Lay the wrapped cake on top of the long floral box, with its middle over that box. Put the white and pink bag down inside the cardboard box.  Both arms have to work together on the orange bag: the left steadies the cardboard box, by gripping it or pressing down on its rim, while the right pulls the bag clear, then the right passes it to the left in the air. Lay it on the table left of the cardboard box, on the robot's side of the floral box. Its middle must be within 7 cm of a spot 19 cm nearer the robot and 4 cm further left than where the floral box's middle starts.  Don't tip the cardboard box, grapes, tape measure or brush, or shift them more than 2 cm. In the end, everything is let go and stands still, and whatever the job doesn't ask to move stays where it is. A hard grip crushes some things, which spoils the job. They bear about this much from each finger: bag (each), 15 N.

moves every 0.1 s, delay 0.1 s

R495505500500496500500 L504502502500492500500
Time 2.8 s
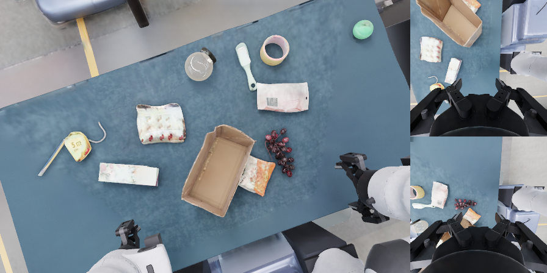C586 R582667229500600498531498405085e620580120 L465666192500600496531496405085e500579082

R490511500501492501500 L508505504500483501500
R485516500501488501500 L512507506500476501500
R481522499501486501500 L516510507500472501500
R480526498501485501500 L516513507500471500500
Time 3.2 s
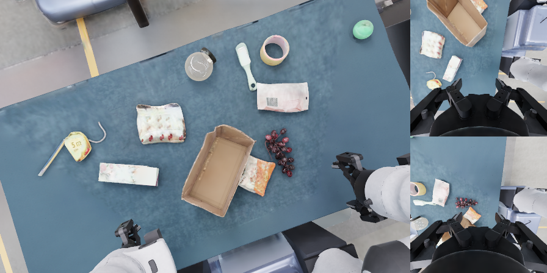C586 R580667230500600500537500407085e620580120 L467666193499600496544497410085e500579082

R480528498500485501500 L514515507500470500500
R480528498500485501500 L512516507500470500500
R480528498500485501500 L512516507500470500500
R480527498500485502500 L512516508500470500500
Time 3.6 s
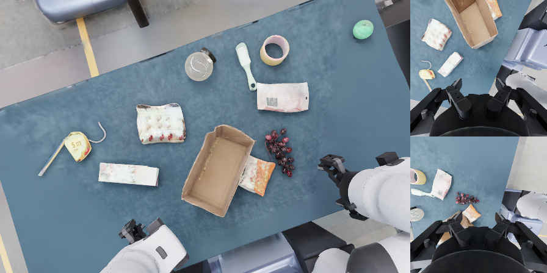C586 R575673230499600502549502413085e622579123 L472668195499600497567498426085e503579084

R480527498499484502500 L512516508500470500500
R479527498499484502500 L512516508500469500500
R479527498499485502500 L512516508499469500500
R479527498499485502500 L512515508499469500500
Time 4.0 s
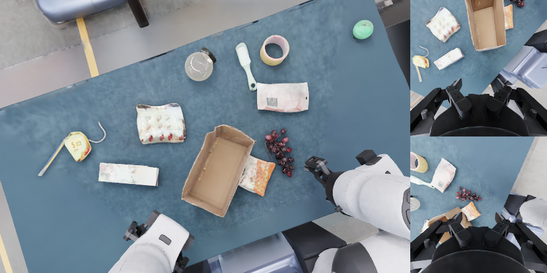C586 R570678230498600504561504421085e622577127 L476670197498600497586500448085e506578086

R479527497499485502500 L512515508500470500500
R479527497499485502500 L513515508500470500500
R479528497499485503500 L513515508500470499500
R479528497499486503500 L513516508500470499500
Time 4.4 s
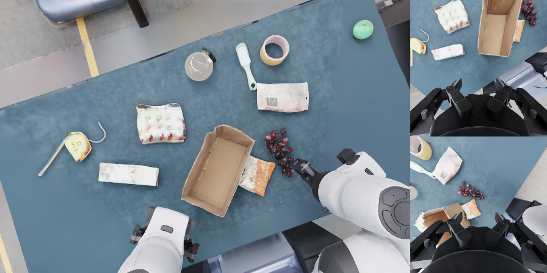C586 R565683230497600505571506430085e621576131 L480673199498600497597501475085e508578088

R479528497499486503500 L512516508500469500500
R480528497499486502500 L512516508500469500500
R480528497498485502500 L512516508500469500500
R480530497498485502500 L513516508500470499500
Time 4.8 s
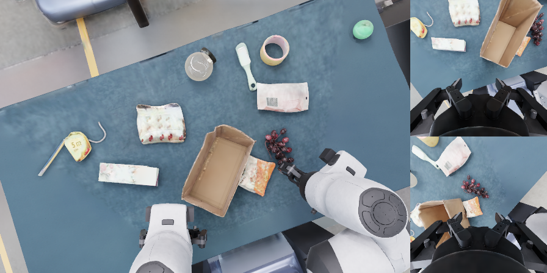C586 R560689230495600506580508441085e619574137 L484675201498600497600502504085e511578090

R480532497498485502500 L512515508500470499500
R480536497498486502500 L512515508499470499500
R481538497498487502500 L512515509499470500500
R483541497498488501500 L513515510500470500500
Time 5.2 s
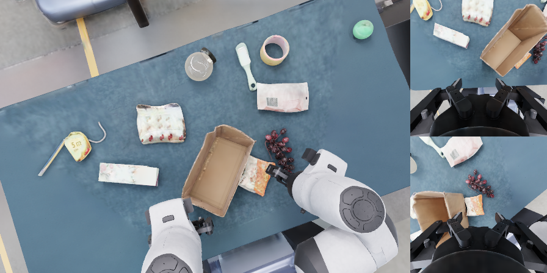C586 R554696230493600506587509452085e615572144 L487678203498600497595503532085e513578092

R486542497498490501500 L514515511500470499500
R489542498498492500500 L515515511500470499500
R491542498498494500500 L514516511500469499500
R494542498498496500500 L514517511500469499500
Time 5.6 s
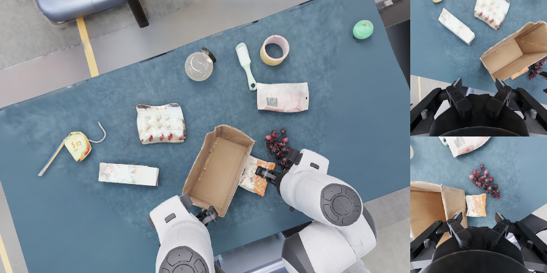C586 R550705230492600506591509460085e609571153 L491681204497600498581504558085e516578095

R495542498497497499500 L515519512500470498500
R497541498497498499500 L515523512500470498500
R497541499497498499500 L515526512499470498500
R496539500 L514535511499472498500
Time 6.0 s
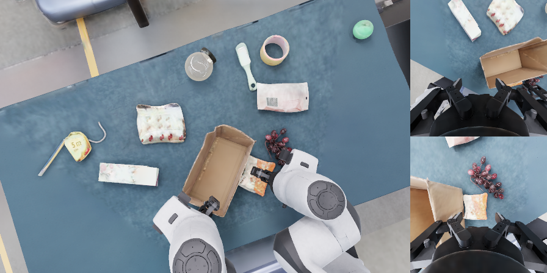C586 R549715230493600505592508462085e602572162 L495686206496600498561504579085e518578098

R496536501498499499500 L513541510499476498500
R496531502 L511540508499481497500
R496526503 L507539505499487497500
R496522503 L504534503499492497500
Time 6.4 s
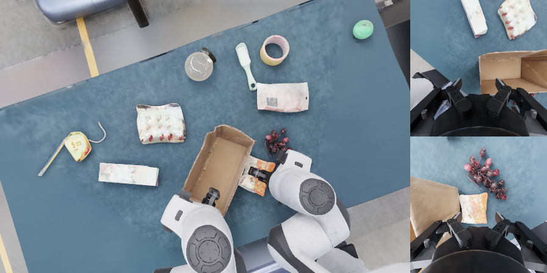C586 R549723230494600504592507462085e596573169 L498695209496600498543504590085e517577105

R496518503499499499500 L502530502499495497500
R496516502 L502525501499496497500
R496515501 L501522501499497498500
R496514501 L501519500499497498500
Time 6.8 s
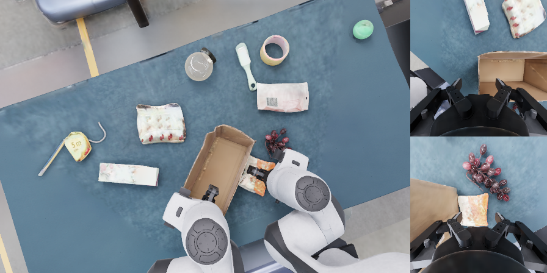C586 R549726230494600504592507462085e593575173 L498702209498600497540503592085e514575112

R497513501 L501518500
R497513501 L500517500
R497513501 L500517500
R497512501 L500515500
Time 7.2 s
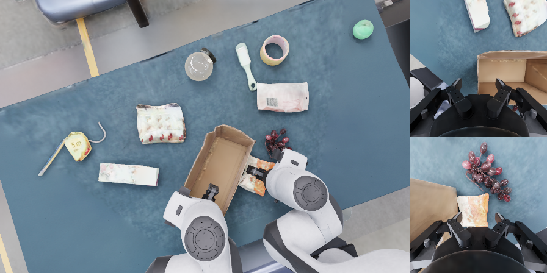C586 R549728230494600504592507462085e592575174 L499705209499600497540503592085e512575115

R497511500 L499513500
R497510500 L499510499
R497509500 L498508499
R496509500 L498507499
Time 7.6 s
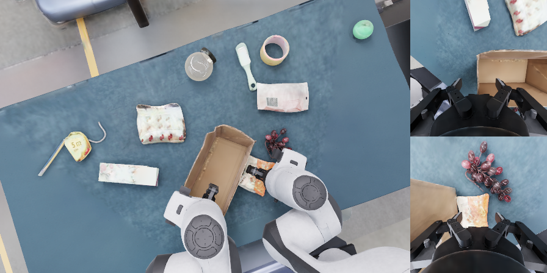C586 R549729230495600504592506462085e591576175 L499707209499600497539503592085e511574117

R496508500 L498507500
R497508500 L499507500
R498506500 L500505500
R499504501 L500503500
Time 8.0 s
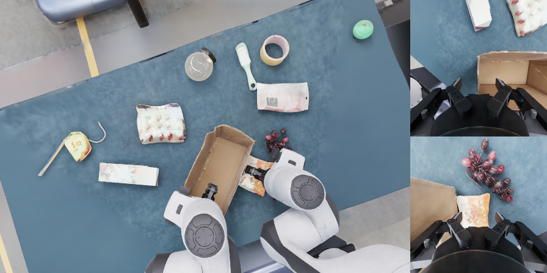C586 R548730230495600503593506463085e590576176 L499708209499600497538503592085e510574118

hold
hold
R501497500
R501497500
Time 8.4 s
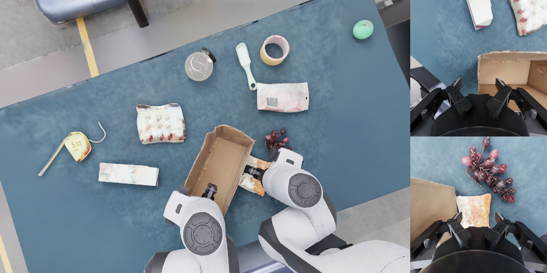C586 R547731230495600503593506463085e588577177 L499709209500600496538504592085e509574119

R502497499
R502497499
R502497499
R502497499
R501497499
R501497499
R501497499
R501497499
R501498499
R501498498
R501499498
R502499497
R502500497
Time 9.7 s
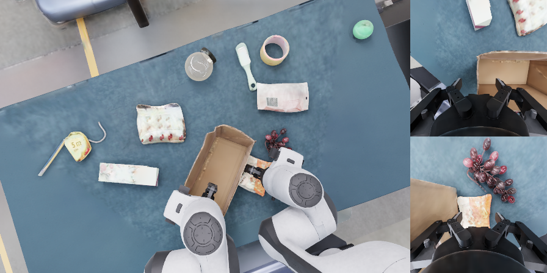C586 R547731231494600503593506463085e589577177 L499709209500600497538503592085e509574119

R502500497
R501500498
hold
hold
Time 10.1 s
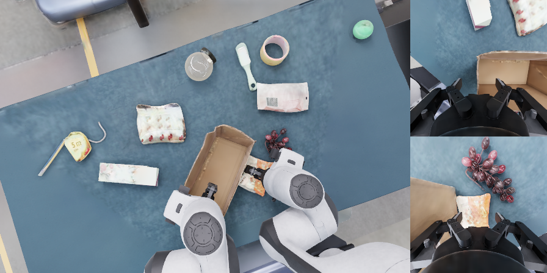C586 R548731230495600503593506463085e589577177 L499709209500600497538503592085e509574119

hold
R500506499499499498500 L499499499500500501460
R500510499 L499499499500500501460
R500513499 L499499499500500501460
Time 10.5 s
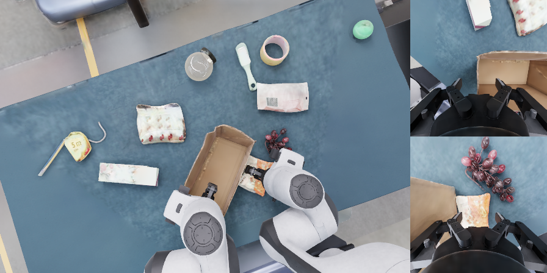C586 R548731230495600503593506463085e589577177 L499709209499600497538503592077e509574119

R500516501 L500499499500500501460
R500519502 L500500499500500501460
R499519503 L500500499500500500460
R499520504 L501501499500500500464
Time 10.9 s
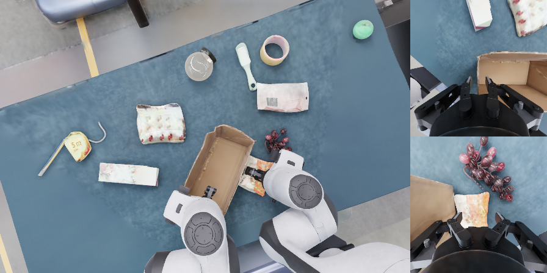C586 R548732229495600502593505463085e588577177 L498708209499600496538504593028e510574119

R498519505 L501501499500500500479
R497519505 L501501499500500500494
R496518506 L500501499500500500495
R496517506 L500501500500500500495
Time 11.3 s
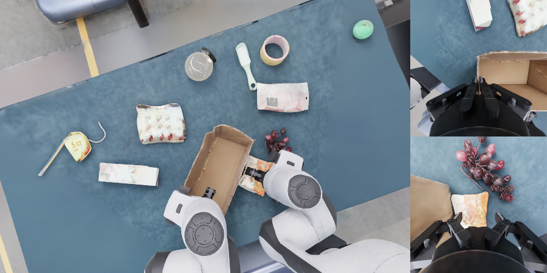C586 R549734228496600502593504463085e587578178 L498708209499600496538504593005e510574119

R495515506 L500501500500500500495
R495514506
R495513506
R495513507
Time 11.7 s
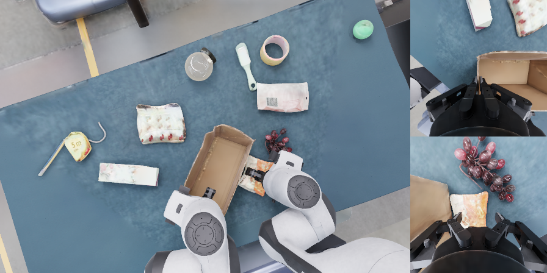C586 R549735228496600502593504464085e586578179 L498708209499600496538504593005e510574119

R495513507
R496512506
R497511505
R499508503
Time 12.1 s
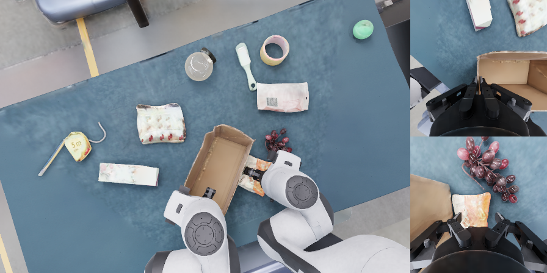C586 R548736229496600503593505464085e585579181 L498708209499600496538504593005e510574119

R501505501
R502502500
R503500499
R503499498
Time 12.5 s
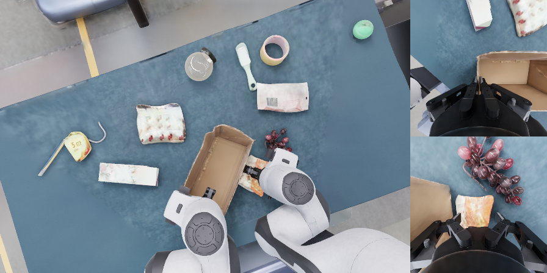C586 R547738230496600503593505464085e583581183 L498708209499600496538504593005e510574119

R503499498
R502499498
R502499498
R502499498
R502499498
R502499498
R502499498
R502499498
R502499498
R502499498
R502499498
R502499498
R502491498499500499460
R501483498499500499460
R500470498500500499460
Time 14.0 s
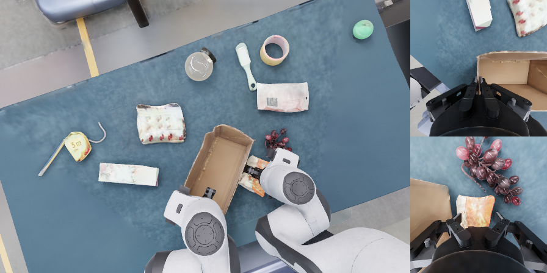C586 R548738230496600502593504463075e584580182 L498708209498600496538504593005e510574119

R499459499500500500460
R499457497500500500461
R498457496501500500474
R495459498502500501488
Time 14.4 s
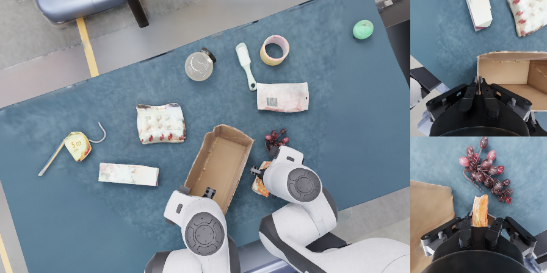C586 R549730231497600500593503464022e589577177 L498708209498600496538504593005e510574119

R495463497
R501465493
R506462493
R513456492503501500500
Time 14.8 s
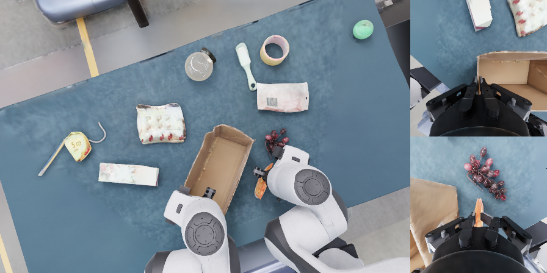C586 R550721230497600499593503465014e597573168 L498708209498600496538504593005e510574119

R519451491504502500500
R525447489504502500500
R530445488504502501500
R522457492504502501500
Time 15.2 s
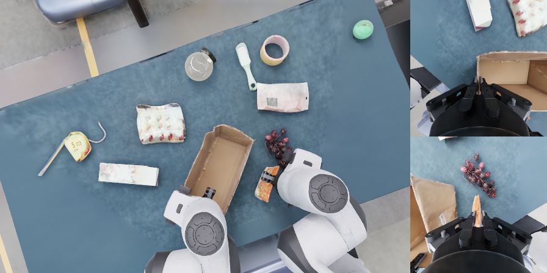C586 R555711227498600498594501465014e607571158 L498708209498600496538504593005e510574119

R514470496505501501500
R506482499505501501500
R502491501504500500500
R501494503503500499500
